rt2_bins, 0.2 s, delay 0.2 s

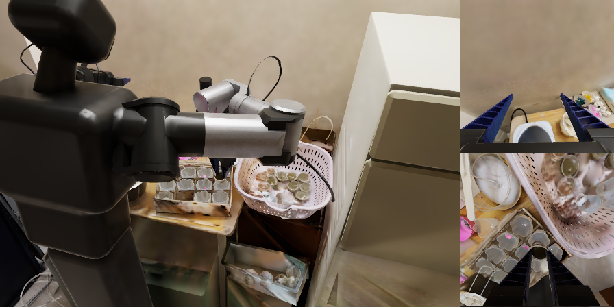R 299 -258 95, 5 -4 -100, -50 -86 1, 31. L 535 212 269, 94 -17 -30, -17 -99 2, 103. Camera -495 -507 840, 76 21 -62, 26 -96 0

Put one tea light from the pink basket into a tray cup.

0 128 127 123 128 128 128 217 128 128 128 128 128 128 1
